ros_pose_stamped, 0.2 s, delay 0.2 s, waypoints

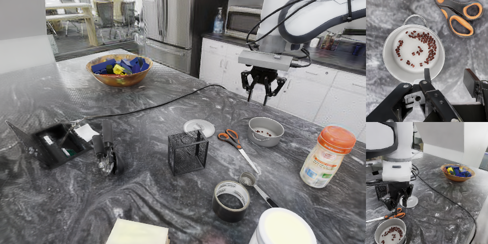R 491 -80 143, -5 0 -100, 100 -1 -5, 49. Camera 385 581 473, 42 -70 -58, -84 -54 4
pose: {position: {x: 0.4911, y: -0.0803, z: 0.1429}, orientation: {x: -0.712, y: -0.702, z: 0.015, w: 0.017}}
gripper: {position: 0.0489}

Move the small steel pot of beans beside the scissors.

pose: {position: {x: 0.4927, y: -0.0793, z: 0.1420}, orientation: {x: -0.710, y: -0.703, z: 0.016, w: 0.021}}
gripper: {position: 0.0486}
